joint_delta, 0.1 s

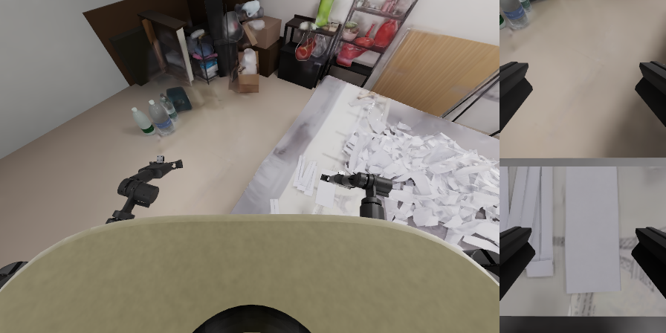R joints -91 89 110 -90 -1 62 3, 541 -465 160, 42 -19 -89, -39 -92 1, 76. L joints -81 -90 106 -107 18 53 -20, 603 405 283, 74 1 -67, 1 -100 0, 78. Torso joints 395. Base. Camera 119 0 1007, 53 0 -85, 0 -100 0

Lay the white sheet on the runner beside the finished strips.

R500500498499501501501501
